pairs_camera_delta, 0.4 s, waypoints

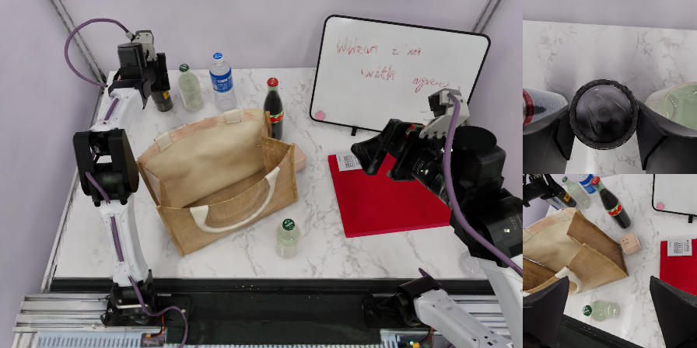R 210 -49 702, -39 -58 71, 88 0 48, 85. L -312 -277 1137, -3 -47 88, 100 -7 0, 57. Camera 970, -4 -48 -87

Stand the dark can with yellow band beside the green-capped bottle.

R: position x=+0 y=+0 z=+0 | L: position x=+0 y=+3 z=+1 rotation rx=-0.4 ry=-0.2 rz=-0.3 grip=+21
